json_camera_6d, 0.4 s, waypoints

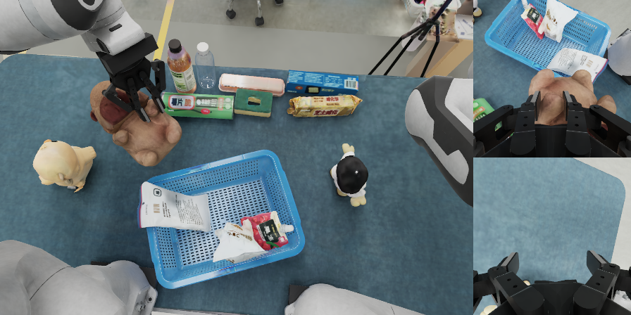R 440 13 701, 19 55 82, 15 81 -57, 85. L -178 -101 702, 27 70 66, -75 58 -32, 28. Camera 906, 0 -33 -94
{"right": {"position": [0.440, 0.013, 0.701], "rotation": [0.971, -0.226, -0.072, 0.146, 0.807, -0.573], "gripper": 0.085}, "left": {"position": [-0.178, -0.101, 0.702], "rotation": [0.606, 0.404, -0.685, -0.748, 0.584, -0.316], "gripper": 0.028}}

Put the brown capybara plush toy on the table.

{"right": {"position": [0.440, 0.013, 0.701], "rotation": [0.971, -0.226, -0.072, 0.146, 0.807, -0.573], "gripper": 0.085}, "left": {"position": [-0.217, -0.142, 0.717], "rotation": [0.538, 0.278, -0.796, -0.746, 0.596, -0.296], "gripper": 0.000}}
